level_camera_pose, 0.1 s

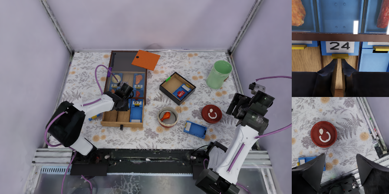R 412 750 343, 30 72 63, 90 0 -43, 64. L -147 920 450, 1 88 47, 100 0 -3, 9. Camera 966, -2 87 49, 100 2 0
R603688336530572563590500457064 L463730362501588547600500497009

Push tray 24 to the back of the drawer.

R603688336530571563590500457064 L464729368501586551600501496008
